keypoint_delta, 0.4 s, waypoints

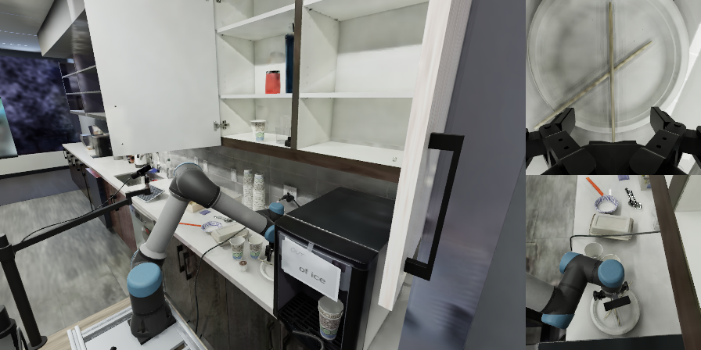R 54 809 1149, -6 100 4, -50 0 -87, 84. Camera 890, 0 29 96, 100 0 0

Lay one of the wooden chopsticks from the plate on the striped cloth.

R497547503467500442532499554
